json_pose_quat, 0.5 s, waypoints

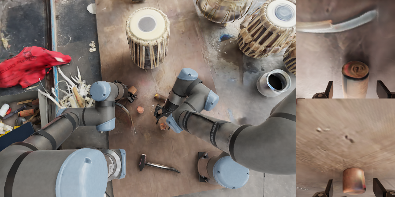R 193 -60 25, -60 29 -75, -42 -91 0, 64. L 366 116 24, 28 -27 -92, 70 71 0, 69. Camera 74 0 989, 26 2 -97, 3 -100 -1
{"right": {"position": [0.193, -0.060, 0.025], "rotation": [0.079, -0.912, 0.202, 0.348], "gripper": 0.064}, "left": {"position": [0.366, 0.116, 0.024], "rotation": [0.187, 0.371, 0.906, -0.075], "gripper": 0.069}}

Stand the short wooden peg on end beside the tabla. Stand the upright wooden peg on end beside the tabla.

{"right": {"position": [0.191, -0.060, 0.023], "gripper": 0.014}, "left": {"position": [0.364, 0.117, 0.021], "rotation": [0.191, 0.371, 0.906, -0.077], "gripper": 0.046}}
